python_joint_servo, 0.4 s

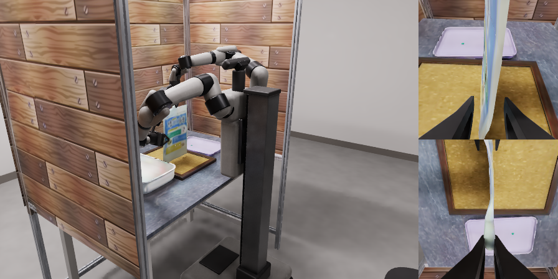R joints -102 25 -69 -110 29 74 -74, 397 44 339, 0 0 -100, 100 5 0, 8. L joints -57 75 -86 -101 52 -33 -51, 388 135 175, 5 -94 -33, -100 -6 0, 30. Torso joints 579. Base. Camera -769 1193 739, 59 -73 -34, -78 -63 0
right.servo_j([-1.786, 0.436, -1.198, -1.926, 0.502, 1.286, -1.287])
right.gripper.move(0.008)
left.servo_j([-1.003, 1.306, -1.502, -1.757, 0.905, -0.583, -0.898])
left.gripper.move(0.030)
torso.move(0.579)
base.move(0.000, 0.000, 0.000)

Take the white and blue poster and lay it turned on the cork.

right.gripper.move(0.000)
left.servo_j([-1.004, 1.309, -1.500, -1.758, 0.904, -0.582, -0.902])
left.gripper.move(0.000)
